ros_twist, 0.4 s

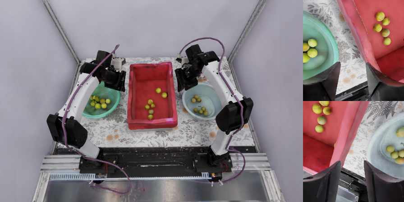R 337 -147 225, 22 33 -92, 36 -90 -24, 43. L 338 186 234, 41 -33 -85, -39 -91 16, 46. Camera -167 17 956, 50 0 -86, -1 -100 -1

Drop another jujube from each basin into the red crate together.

right_twist: {linear: {x: -0.017, y: -0.100, z: -0.094}, angular: {x: -0.09, y: -0.13, z: 0.34}}
right_gripper: {position: 0.043}
left_twist: {linear: {x: 0.045, y: 0.099, z: -0.094}, angular: {x: 0.21, y: 0.08, z: -0.47}}
left_gripper: {position: 0.046}
